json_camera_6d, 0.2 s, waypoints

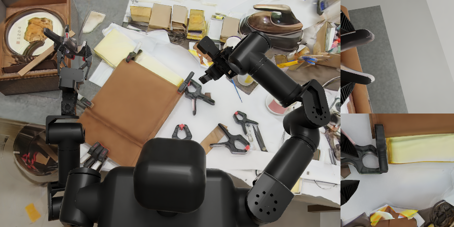R 147 -156 1170, -31 13 94, 64 -70 31, 36. L -338 -251 1004, 9 -99 10, 97 11 24, 68. Camera 1167, 1 -36 -93
{"right": {"position": [0.147, -0.156, 1.170], "rotation": [-0.703, -0.699, -0.133, 0.640, -0.703, 0.310], "gripper": 0.036}, "left": {"position": [-0.338, -0.251, 1.004], "rotation": [0.244, -0.071, -0.967, 0.965, 0.111, 0.236], "gripper": 0.068}}

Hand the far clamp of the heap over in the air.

{"right": {"position": [0.152, -0.144, 1.200], "rotation": [-0.717, -0.686, -0.121, 0.634, -0.715, 0.294], "gripper": 0.037}, "left": {"position": [-0.403, -0.276, 1.019], "rotation": [0.060, -0.304, -0.951, 0.991, -0.094, 0.093], "gripper": 0.056}}
